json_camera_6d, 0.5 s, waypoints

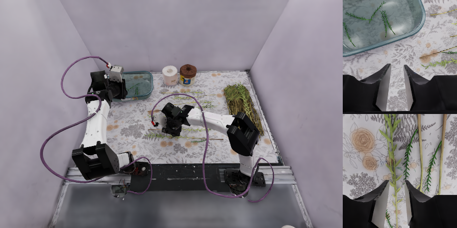R 11 109 865, -37 44 82, 10 -86 50, 26. L -256 -121 804, 20 -39 90, 97 18 -14, 22. Camera 850, -3 -51 -86
{"right": {"position": [0.011, 0.109, 0.865], "rotation": [-0.925, -0.267, -0.271, 0.100, -0.858, 0.505], "gripper": 0.026}, "left": {"position": [-0.256, -0.121, 0.804], "rotation": [0.108, -0.903, -0.416, 0.974, 0.180, -0.137], "gripper": 0.022}}

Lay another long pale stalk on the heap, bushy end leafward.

{"right": {"position": [0.008, 0.117, 0.869], "rotation": [-0.929, -0.255, -0.266, 0.086, -0.851, 0.517], "gripper": 0.025}, "left": {"position": [-0.256, -0.121, 0.804], "rotation": [0.109, -0.903, -0.416, 0.974, 0.181, -0.138], "gripper": 0.023}}
